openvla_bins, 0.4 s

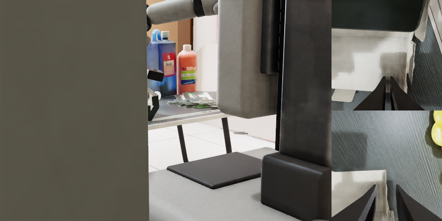R -120 -24 1330, -17 95 26, -21 -29 93, 24. L -95 13 1199, 19 93 33, 22 29 -93, 5. Camera 247, 0 -98 -18

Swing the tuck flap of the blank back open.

134 108 125 120 129 127 74 128 128 128 128 128 128 14
